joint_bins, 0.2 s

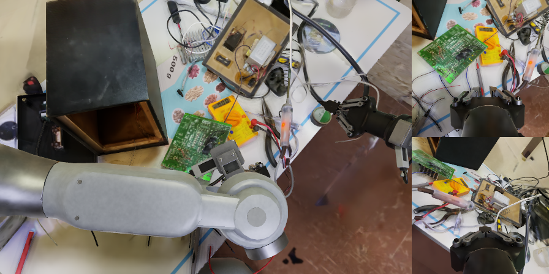R joints -150 -10 100 102 35 0 -25, 554 -271 104, 63 53 -57, 76 -30 57, 0. L joints 152 73 -114 -113 -159 -31 -80, 401 -85 77, 38 -13 -92, 33 -91 26, 25. Camera 252 8 754, 33 -1 -94, -4 -100 0

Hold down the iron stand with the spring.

128 128 128 128 128 128 128 0 128 126 127 125 128 129 129 75
